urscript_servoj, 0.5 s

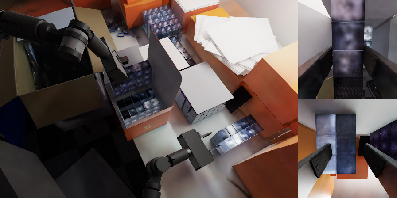R joints 128 -114 70 39 -73 -50 80, 647 -265 80, 88 -29 -38, 31 95 0, 58. L joints -33 79 24 -77 -112 67 -40, 521 180 292, 32 -11 -94, -35 -94 -1, 43. Camera 266 -227 958, 33 33 -89, 71 -70 0
servoj([2.2306, -1.9951, 1.2284, 0.6858, -1.2668, -0.8709, 1.3994]) # right
rq_move(83) # right
servoj([-0.5701, 1.3810, 0.4199, -1.3396, -1.9604, 1.1740, -0.6925]) # left
rq_move(127) # left

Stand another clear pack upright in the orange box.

servoj([2.4207, -1.9266, 1.1002, 0.4155, -1.1338, -0.8171, 1.5652]) # right
rq_move(171) # right
servoj([-0.4179, 1.3553, 0.5581, -1.4912, -1.7633, 0.9312, -0.8495]) # left
rq_move(166) # left
